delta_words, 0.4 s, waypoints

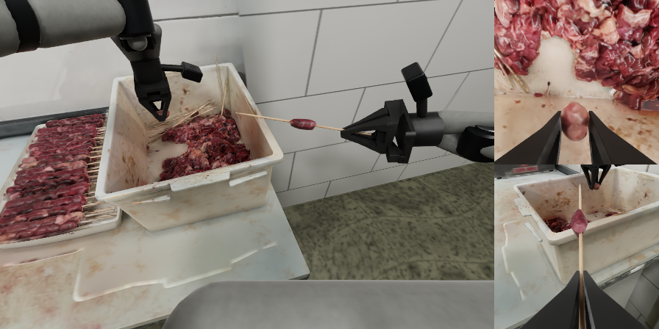R 181 279 350, -95 23 22, 23 0 97, 3. L -208 332 491, -1 100 0, 34 0 -94, 23. Base. Camera 487, 0 72 70, 100 1 0

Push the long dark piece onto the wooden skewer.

R right 0 tipaway 0 close 3 L right 85 up 57 near 53 cw 26 tipleft 1 close 7 B500500500
